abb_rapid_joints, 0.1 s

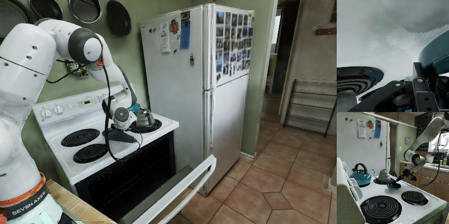R joints -20 35 33 -124 116 156 -140, 573 207 45, 46 64 -62, -59 74 33, 7. Camera -77 -600 545, 78 51 -37, 52 -85 -8
MoveAbsJ [-20.2,35.3,33.4,-123.8,116.4,156.4,-140.0], vmax, fine, tool0;
g_MoveTo 7.1;

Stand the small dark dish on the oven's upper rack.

MoveAbsJ [-21.7,31.8,35.0,-126.8,114.2,156.0,-136.2], vmax, fine, tool0;
g_MoveTo 0.0;
